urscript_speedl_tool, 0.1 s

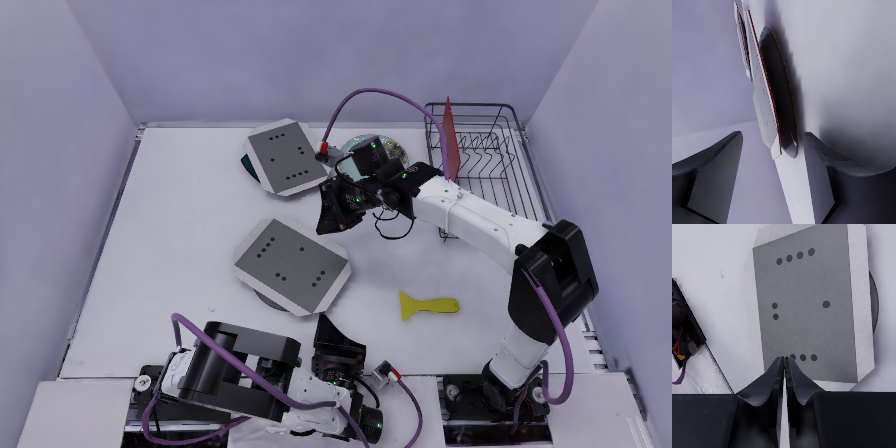R -24 685 413, -75 65 15, 54 47 70, 0. L -15 814 243, 13 27 95, -4 96 -27, 49. Camera 855, 1 85 52, 100 -1 0

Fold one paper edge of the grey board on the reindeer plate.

speedl(in_tool([0.000, 0.000, 0.000, 0.00, 0.00, 0.00]), a=5) # right
rq_move(255) # right
speedl(in_tool([0.000, 0.000, 0.000, 0.00, 0.00, 0.00]), a=5) # left
rq_move(113) # left
